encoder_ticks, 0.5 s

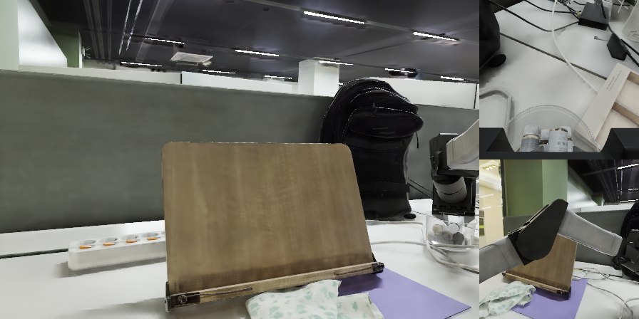R joints -41 156 133 -12 23 7, 473 -490 62, 32 -79 -52, -90 -43 11, 35. Camera -9 322 281, 91 -41 -10, -40 -91 3
1583,3822,3566,1917,2311,2133,35

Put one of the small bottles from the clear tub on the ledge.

1583,3827,3579,1903,2309,2135,27
